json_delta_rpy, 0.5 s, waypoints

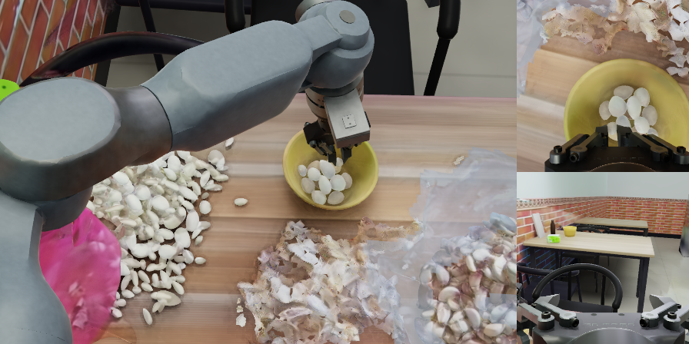R 423 -323 310, 93 28 -24, 29 -96 2, 103. L 604 -11 64, 5 -14 -99, -34 93 -14, 12. Camera 105 50 945, 46 6 -88, 13 -99 0

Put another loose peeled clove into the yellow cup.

{"left": {"position": {"x": 2.2, "y": 0.3, "z": -8.7}, "rotation": {"roll": -0.6, "pitch": -0.1, "yaw": -0.1}, "grip": 0.00}}
